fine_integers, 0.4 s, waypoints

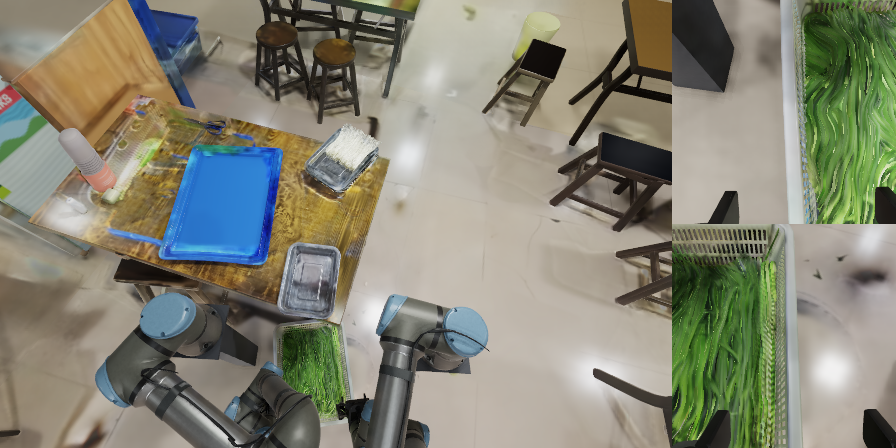R -156 -139 228, 57 10 -81, 17 -99 0, 87. L -179 181 227, 40 7 -92, 17 -99 0, 87. Camera -162 -49 1755, 47 1 -88, 5 -100 1
-15578,-13855,22796,-29294,-2490,-9413,8742,-17892,18077,22685,-30256,-2618,-6344,8727

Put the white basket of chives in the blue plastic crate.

-15691,-12658,15501,-29288,-2503,-9458,8746,-20719,16605,15675,-31278,-2587,-49,8730
